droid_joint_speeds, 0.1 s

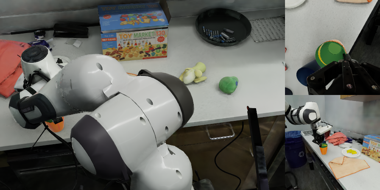R joints 28 -5 -9 -140 -3 143 -78, 485 162 94, 14 2 -99, -98 -16 -14, 3. Camera -252 119 1015, 60 -23 -76, -35 -94 0

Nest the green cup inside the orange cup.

[0.00, 0.00, 0.00, 0.00, 0.00, 0.00, 0.00, 1.00]
